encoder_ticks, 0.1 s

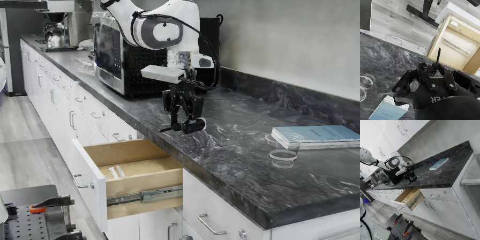R joints 34 14 -21 -124 9 137 -18, 544 129 68, 0 2 -100, -40 92 2, 59. Camera 101 -1004 399, 35 90 -25, 93 -36 0
2436,2209,1805,633,2151,3606,1841,59

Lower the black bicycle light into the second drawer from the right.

2477,2169,1810,593,2111,3611,1923,20
